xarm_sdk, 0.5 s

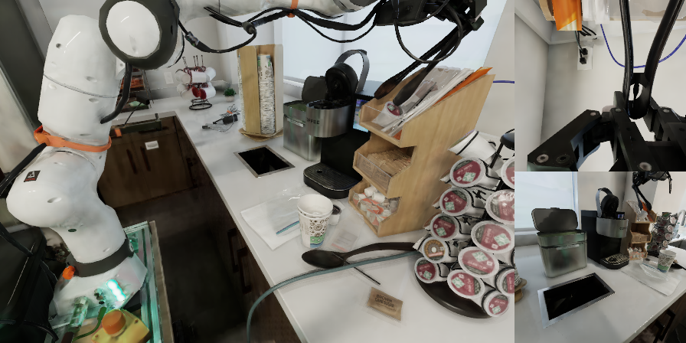R 856 -207 494, 78 -24 -58, 29 96 0, 19. Camera 186 -560 496, 34 80 -48, 90 -42 -6
arm.set_servo_cartesian([856.5, -207.4, 493.7, -179.9, 54.9, 163.1])
arm.set_gripper_position(191)

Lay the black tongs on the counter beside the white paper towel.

arm.set_servo_cartesian([861.4, -207.8, 522.9, -179.9, 55.2, 163.0])
arm.set_gripper_position(1)
